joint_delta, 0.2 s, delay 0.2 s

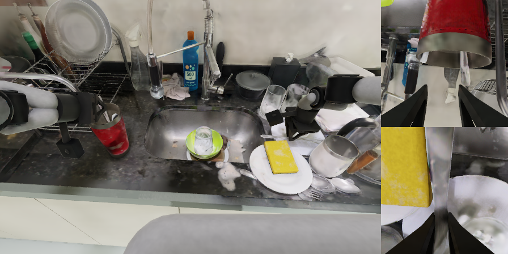R joints -63 58 -76 -94 0 24 -59, 480 -276 44, -1 1 -100, 100 3 0, 14. L joints -105 85 -117 -112 -83 -6 -3, 433 305 215, 76 -16 -63, 14 99 -8, 34. Torso joints 699. Base. Camera 62 60 529, 69 1 -72, 0 -100 -1

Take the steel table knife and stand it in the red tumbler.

R468515500485507504485486 L457541499483497458508501
